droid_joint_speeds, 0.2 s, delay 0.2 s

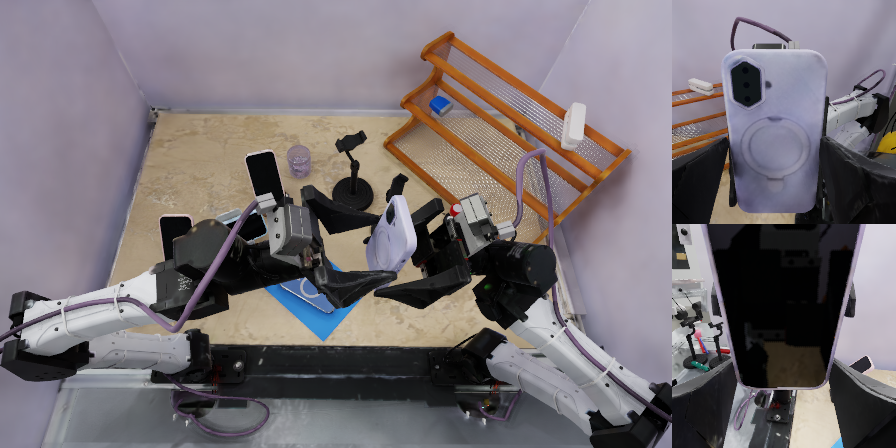R joints 40 41 39 42 -52 34, 72 -53 428, -14 91 39, 99 16 -2, 75. L joints -77 59 69 6 3 -2, 73 -49 483, 16 -95 26, -99 -16 2, 75. Camera -152 11 957, 48 -1 -88, 0 -100 1

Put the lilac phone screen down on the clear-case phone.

[0.00, 0.01, -0.02, 0.07, -0.01, -0.01, 0.00, 0.00, 0.00, 0.00, -0.05, 0.00, -0.01, 0.30]
